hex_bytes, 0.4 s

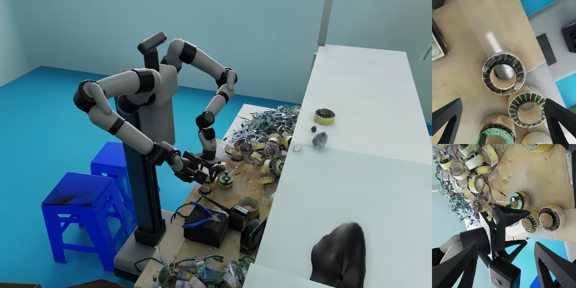R -64 858 1076, 57 61 55, -44 79 -42, 54. L -44 984 1192, -13 98 -16, -68 3 73, 80. Camera 1097, 0 57 83, 100 0 0

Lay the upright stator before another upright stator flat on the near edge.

8008008008008008006568048087EF7FD8028091A2
